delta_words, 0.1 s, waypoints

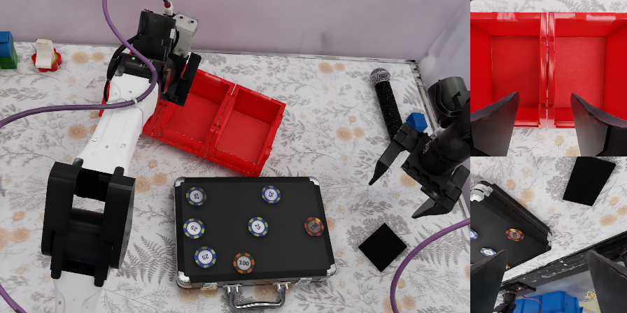R 428 692 347, -2 100 5, 80 5 -60, 90. L -3 746 576, 23 71 66, 95 0 -33, 61. Camera 868, 16 86 49, 98 -18 0

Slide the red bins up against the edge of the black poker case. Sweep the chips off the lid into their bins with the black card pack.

R right 42 down 65 near 30 tipnear 12 cw 11 tipleft 11 L right 2 up 7 away 5 tipaway 1 close 1
